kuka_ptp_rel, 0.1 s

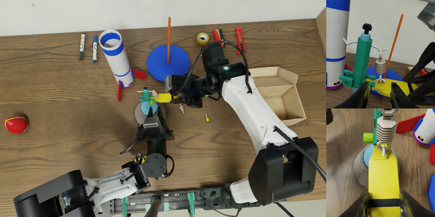R joints 11 95 75 -52 -43 -75, 329 -73 184, 8 71 -70, 100 -1 10, 29. L joints -69 95 31 67 -67 -11, 274 -12 211, 100 -2 2, -3 -98 20, 19. Camera 54 -25 835, 34 -2 -94, -7 -100 0

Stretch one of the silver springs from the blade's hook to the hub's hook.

R: GRIP(17.9)
L: PTP_REL {A1 -0.07, A2 0.00, A3 -0.14, A4 0.14, A5 -0.09, A6 0.01}
L: GRIP(18.5)
